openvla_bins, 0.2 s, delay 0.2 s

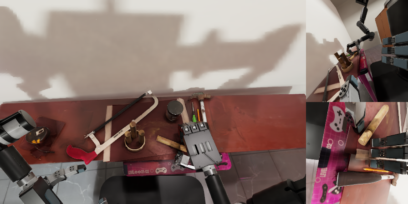R 126 199 730, -6 48 88, -41 79 -46, 44, tips -111 -64 132, -111 -114 127, -86 -132 127, -62 -151 126. L -223 269 577, 72 -50 49, 70 56 -44, 109, tips -110 45 143, -155 169 134, -129 188 131, -104 208 123. Base. Camera 734, 6 -49 -87

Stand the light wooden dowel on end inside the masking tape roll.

128 130 128 127 128 128 42 128 126 126 129 130 127 136 138 125 137 141 122 128 128 128 128 128 128 243 128 128 128 128 128 128 128 128 128 128 128 128 128 128 128
